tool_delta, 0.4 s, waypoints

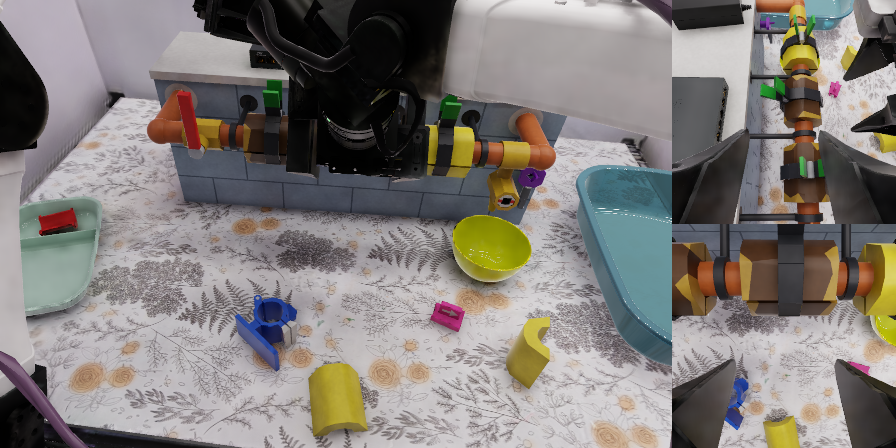R 33 303 410, 6 66 75, 100 -2 -6, 84. L -52 193 523, 96 28 -8, -7 -3 -100, 59. Camera 519, 3 69 72, 100 -4 0

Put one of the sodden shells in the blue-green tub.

R501503557501497500501 L502500499500500501501
